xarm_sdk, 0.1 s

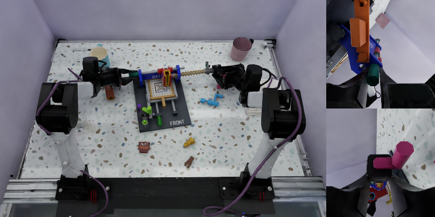R 484 -224 99, 84 41 -35, -36 -6 -93, 36. L 455 127 116, 48 -81 -34, 69 10 72, 18. Camera -168 10 949, 48 0 -88, -1 -100 0
right.set_servo_cartesian([483.5, -224.3, 99.0, -110.6, 5.7, -66.1])
right.set_gripper_position(355)
left.set_servo_cartesian([454.8, 126.6, 116.0, 115.5, 37.1, 46.6])
left.set_gripper_position(175)

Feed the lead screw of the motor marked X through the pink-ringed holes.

right.set_servo_cartesian([484.5, -208.5, 94.2, -108.4, 5.1, -66.9])
right.set_gripper_position(0)
left.set_servo_cartesian([454.6, 126.5, 116.1, 115.5, 37.1, 46.5])
left.set_gripper_position(0)
